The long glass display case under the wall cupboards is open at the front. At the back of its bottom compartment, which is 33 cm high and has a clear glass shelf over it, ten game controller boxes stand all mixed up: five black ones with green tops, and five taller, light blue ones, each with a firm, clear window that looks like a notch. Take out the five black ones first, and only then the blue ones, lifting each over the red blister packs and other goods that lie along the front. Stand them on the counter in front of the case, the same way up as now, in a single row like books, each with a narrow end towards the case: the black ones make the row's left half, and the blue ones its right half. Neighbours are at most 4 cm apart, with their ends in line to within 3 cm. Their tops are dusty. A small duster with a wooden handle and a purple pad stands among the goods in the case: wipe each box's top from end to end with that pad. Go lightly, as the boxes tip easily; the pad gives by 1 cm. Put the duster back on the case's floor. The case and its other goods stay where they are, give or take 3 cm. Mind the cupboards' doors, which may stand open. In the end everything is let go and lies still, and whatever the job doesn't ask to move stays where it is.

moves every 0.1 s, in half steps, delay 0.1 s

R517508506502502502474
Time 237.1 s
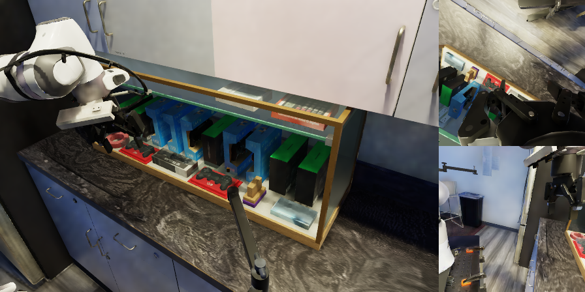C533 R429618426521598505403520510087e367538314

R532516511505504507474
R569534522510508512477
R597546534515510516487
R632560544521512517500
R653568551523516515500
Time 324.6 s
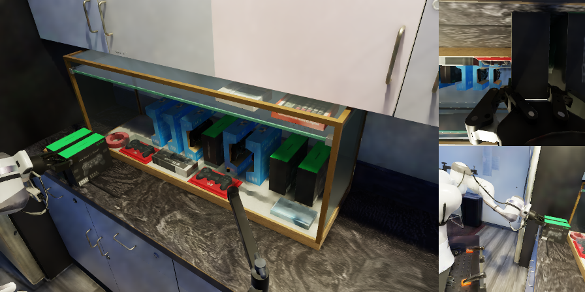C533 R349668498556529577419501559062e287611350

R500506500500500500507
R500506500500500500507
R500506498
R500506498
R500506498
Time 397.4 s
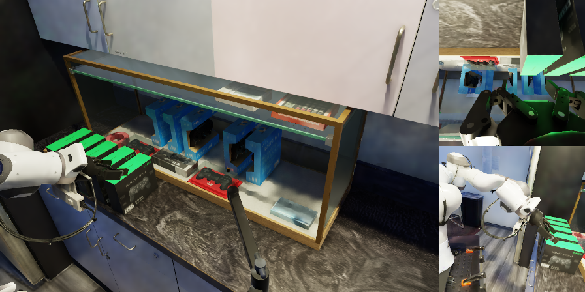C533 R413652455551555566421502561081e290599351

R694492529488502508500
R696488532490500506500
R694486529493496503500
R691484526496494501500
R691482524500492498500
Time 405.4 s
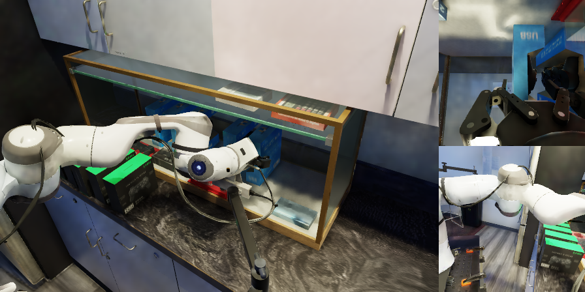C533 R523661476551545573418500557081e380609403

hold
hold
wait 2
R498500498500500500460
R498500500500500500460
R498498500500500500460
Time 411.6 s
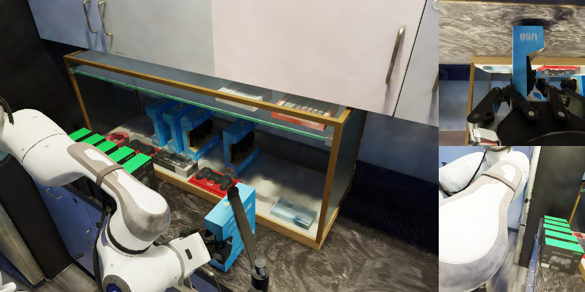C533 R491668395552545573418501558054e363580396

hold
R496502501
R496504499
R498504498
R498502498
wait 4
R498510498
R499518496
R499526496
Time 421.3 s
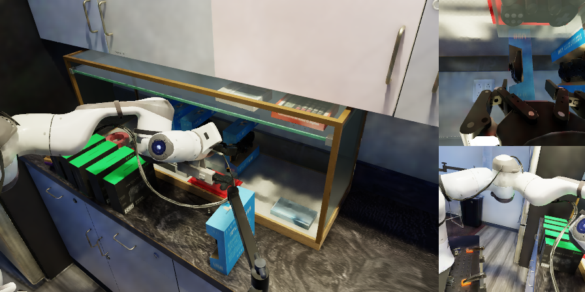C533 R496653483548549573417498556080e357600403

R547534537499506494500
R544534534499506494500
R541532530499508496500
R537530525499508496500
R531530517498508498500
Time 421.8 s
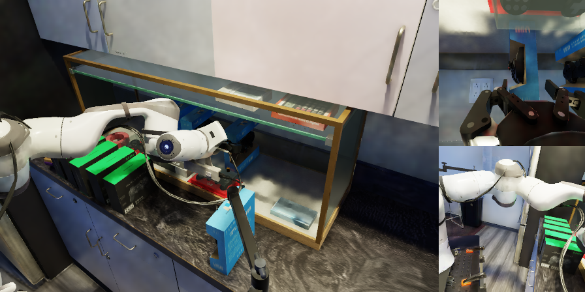C533 R501655488549547573417499556080e362604404

R526528512498508498500
R523528507498508498500
R521528505500508498500
R522528503500508500500
R520528502498508500500
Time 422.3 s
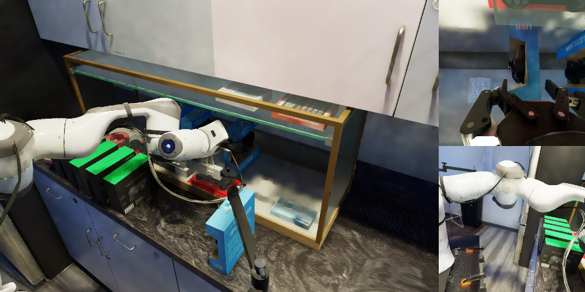C533 R502655490549547573417500556080e364605404

R518526502498506500500
R512520503
R508512502
hold
R500494500
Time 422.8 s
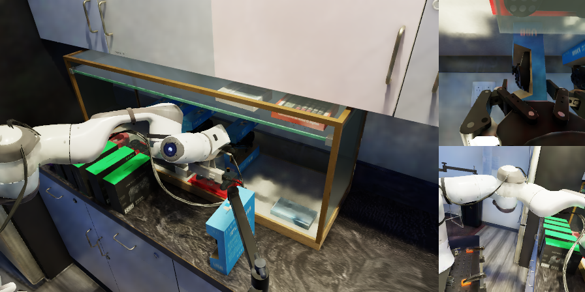C533 R504659490552547571419500558080e366609405

R498490500
R498490500
R498490500
R496494499
R496496499
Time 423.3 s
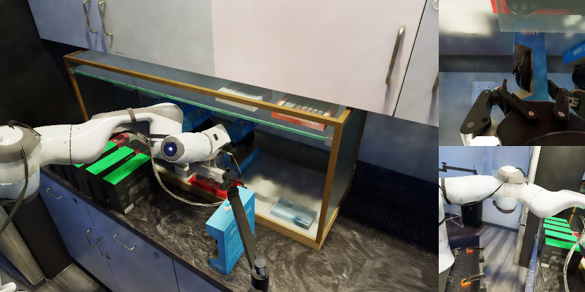C533 R505659490552547571419501559080e366610405

R494498499
R494498499
R494498499
R494498499500500500460
R494498499500500500460
R496498499500500500460
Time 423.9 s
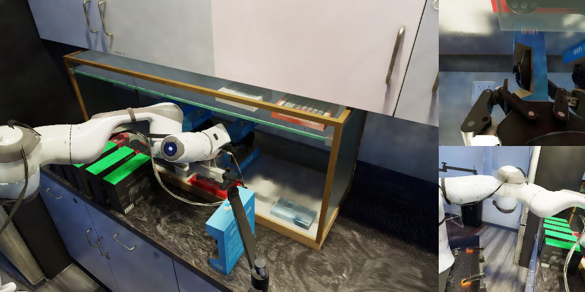C533 R505658490552547571419501559072e366610405

R497500497500500500460
R497500495500500500460
R499502496500500500460
R498502498500500500460
R498502498500500500460
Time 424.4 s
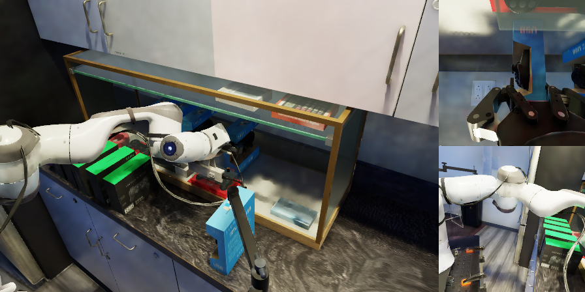C533 R504658491552547571419500559055e365609405

hold
hold
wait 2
R497482495505500497490
R494462490510500492490
R488438481512500490490
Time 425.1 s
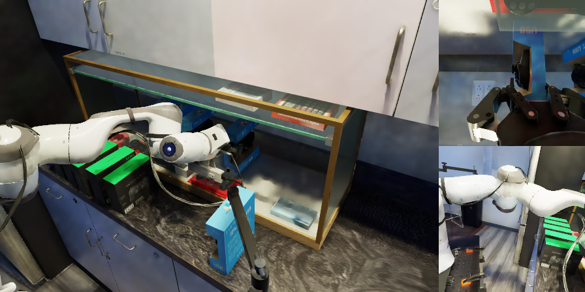C533 R504658490552546572419500559055e364609405

R485416476515502489490
R482402469515502489490
R481398467514502491490
R479402458512502494490
R476406454509502496490e455434480
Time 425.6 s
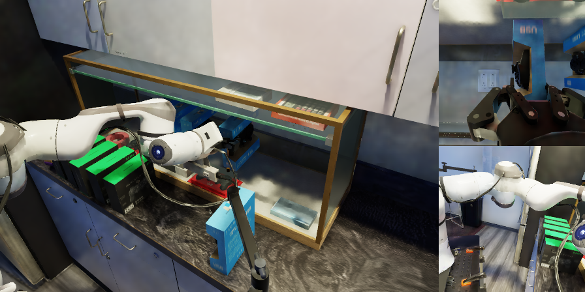C533 R502648484557538573421500562055e357604404

R465406435504502499490e445422473
R455406418
R442420393497496503490
R430436374495492505490
R428456365494490507490
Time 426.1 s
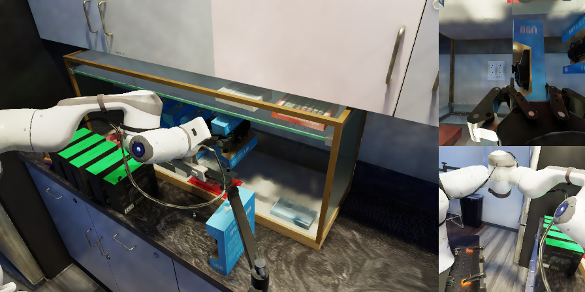C533 R496636470560537571424501565055e347594400

R426468363495490505490
R429474367497490503490
R430474372498490502490
R433474378500490502490
R434470385502490500490
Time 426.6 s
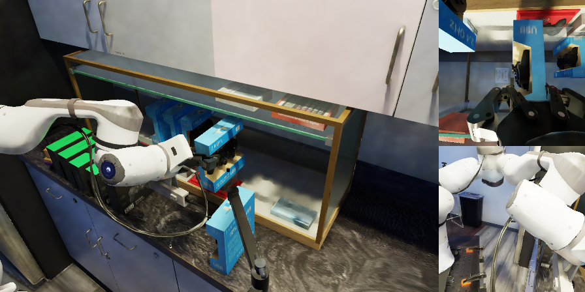C533 R483637443557544570422501563055e333583391

R441470399504490499490
R448472411505492497490
R459480425505492497490e462488469
R470484434505492495490
R488492446505494495490
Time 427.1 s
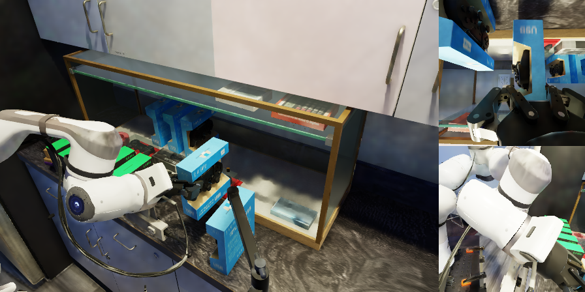C533 R471644421554547570421500561055e325578383

R502496455505494495490
R517500469505496495490
R527508479508496494490
R538516488508498494490
R545520492508498494490
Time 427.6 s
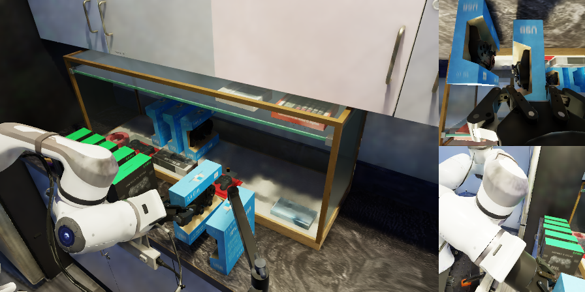C533 R467655410550550570419500558055e326577383

R548520496508498492490
R549518499510500492490
R546506504510500490490e565488523
R545498510510500490490e560482516
R544480516510500492490
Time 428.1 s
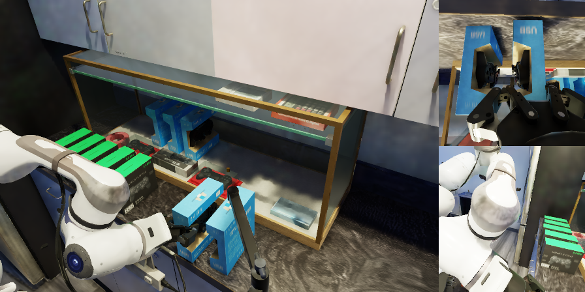C533 R468667406550551570418500558055e334578388

R541474517508500494490
R539470519507500495490
R539468519505500495490
R539468519505500495490
R539468519505500495490
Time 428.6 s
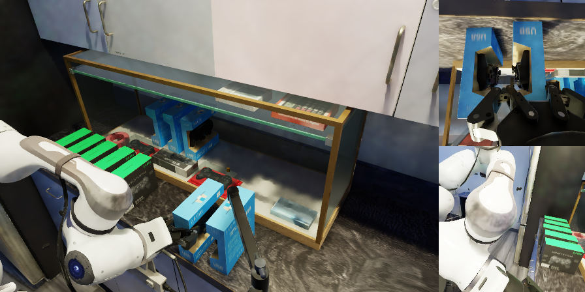C533 R468668406550549571418500557055e337576388

R538468515505502495490
R529472509505502495490
R518480502
R506486499
R498490500
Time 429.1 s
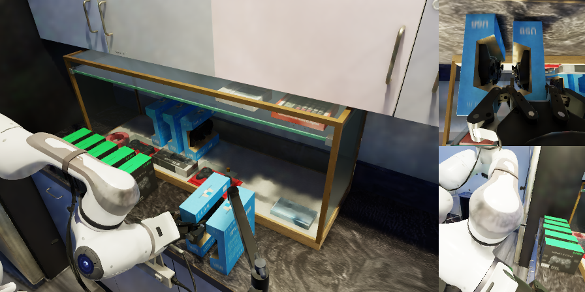C533 R473665408551547572418500558055e340576389

R494496499
R494498501
R492500500
R492500500
R494500499
R494500499
R495500497
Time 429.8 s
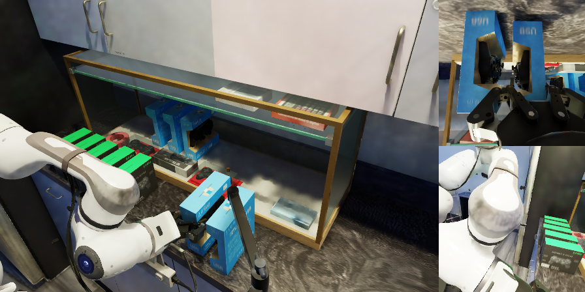C533 R473665408551546572418500558055e340576389

R497498497
hold
hold
hold
hold
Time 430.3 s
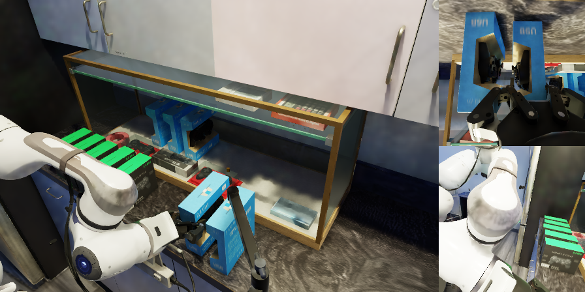C533 R473664408551546572418500558055e339576389

hold
R502508500
R502516500
R502526500
R502534498e530488503
R505530497e533482499
R507522495
R508514500500500500514
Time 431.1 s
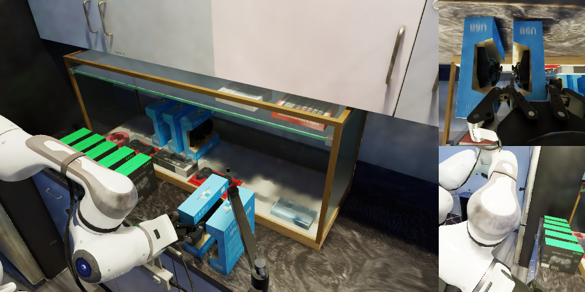C533 R472667408551546572418501558055e340576389

R508510502500500500507
R507510504500500500507
R505510503
R505512503
R503512503
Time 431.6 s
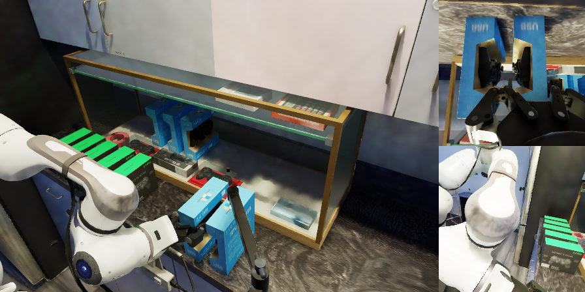C533 R473667408552546572418501558061e341575389

R504510501
R502506500
R500504498
R498504498
R498504498
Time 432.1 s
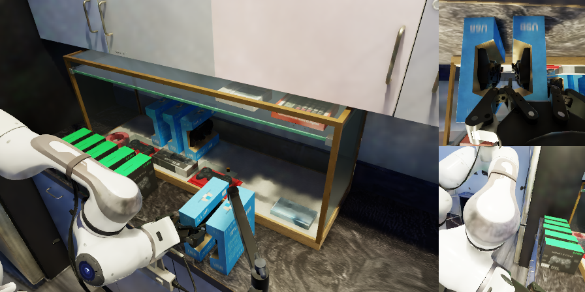C533 R473668408551545573418500558061e344573389

R497488495
R495472493
R494458492498500502505e477474472
R489448493499500504505e473470467
R485446495
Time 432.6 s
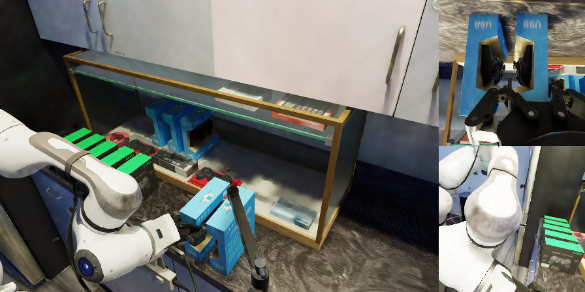C533 R474665407552546572419503558065e343572388

R481448494
R479452491
R477452491
R477454491
R476452490
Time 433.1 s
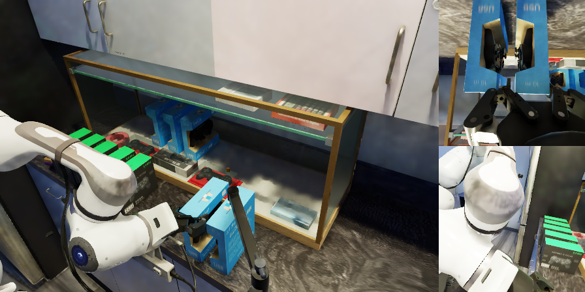C533 R474656406552546572419502558067e339568383

R477452491501500504514
R477452491499500504514
R476452499499500506511e453498473
R476452505e450502475
R475456519497498503500
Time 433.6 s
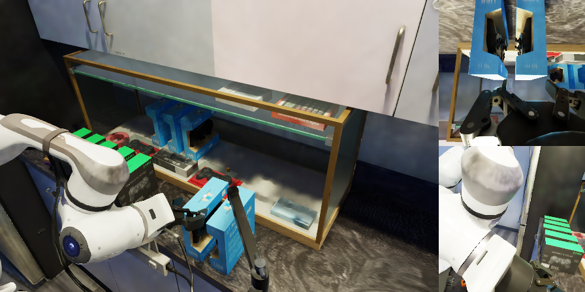C533 R473649405552547571419502558081e335566379

R477462530495498503500
R479470547493498503500
R480472561491498502500
R480476590489498502500
R479484614487498503500
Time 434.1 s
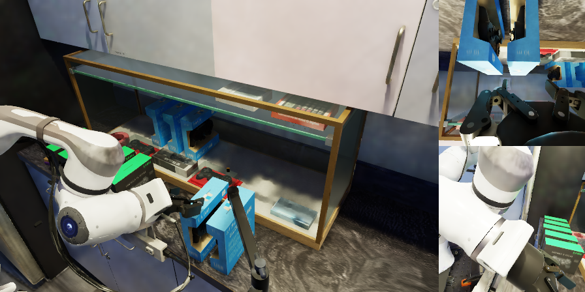C533 R471644411551549571418503557081e331566377

R473494646485500503500
R471500668485500503500
R466504679487500503500
R465508683491500504500
R468512681495502503500
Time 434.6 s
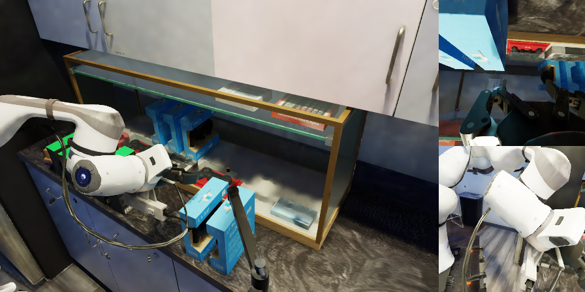C533 R466644439548555569416505555081e327570379

R470516678
R473522676500504502500
R473528676502504502500
R473532668504504501500
R474536662504504501500e507604561
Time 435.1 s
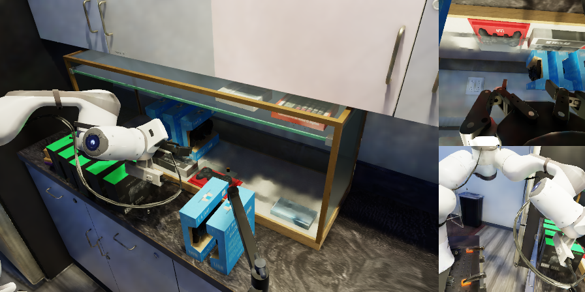C533 R459645472547554570416503554081e328578385

R476538642504504499500e506604557
R480540625504506499500
R484542599502506498500
R486542583502504498500
R492538554
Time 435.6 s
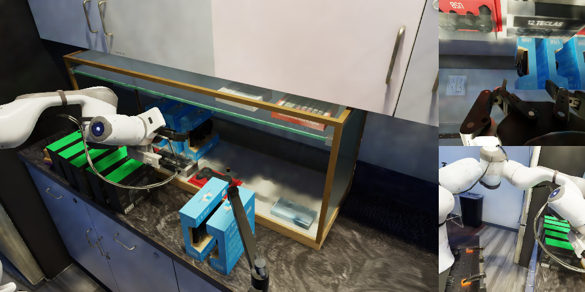C533 R454647496547551572416501555081e331589392

R495534530
R499532514
R496530507
R495530505
R493530505
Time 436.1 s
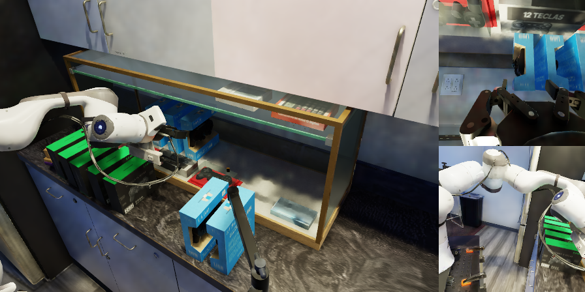C533 R454648500548550572416501555081e332593395

R493528505
R495522503
R498512502
hold
R498494500
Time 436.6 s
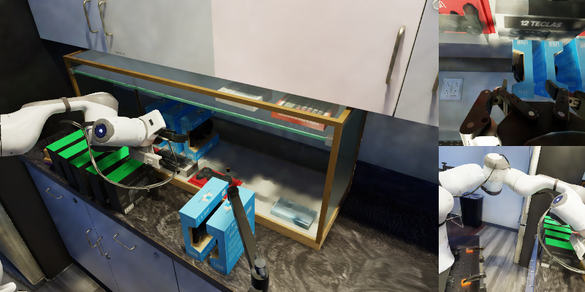C533 R454652501548551571417501556081e331596396

R498490500
R498490498
R498492498
R498494498
R497496497
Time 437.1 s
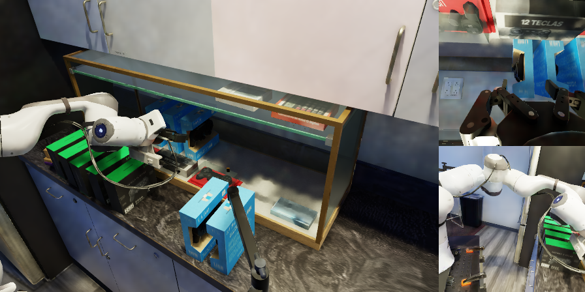C533 R454652501549551571417501556081e331597396

R497498497
R496500499
R494500499
R502500509
R508500518
R516502528502500500500
R525502536
R532508540
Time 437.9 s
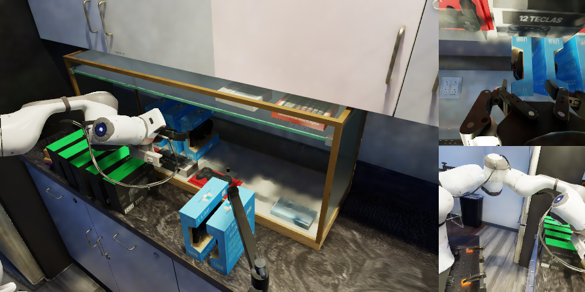C533 R454650503548550572417500556081e332597396

R536512541500500498500
R538516541
R537518543
R537520543499502496500
R537522543
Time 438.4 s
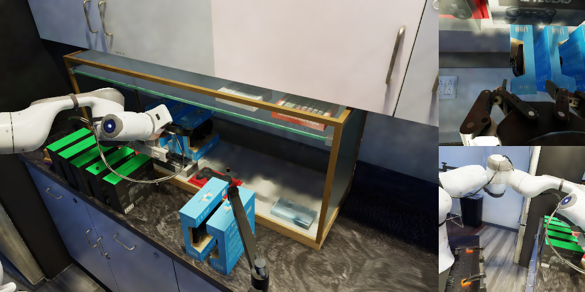C533 R458649509547548574416498555081e338598399

R534524538497502495500
R533526536495502495500
R528526529495502497500
R525526526495502497500
R520526519495502497500
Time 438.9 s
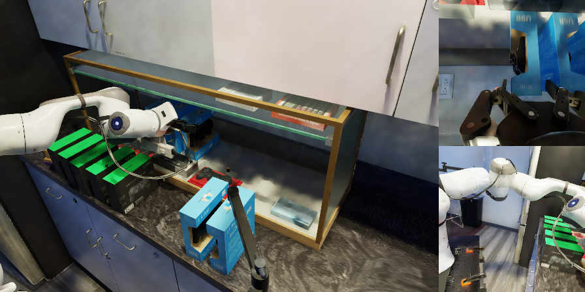C533 R462649515548547574416498555081e343601401

R516526512495502497500
R513526507495502497500
R511526505494502499500
R511526505494502499500
R511526505494502499500
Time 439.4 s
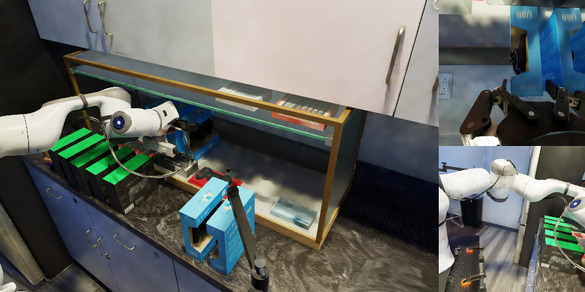C533 R462649516548547574417498555081e345603402

R512524503
R508518502
R506510501
R502502502
R498496502
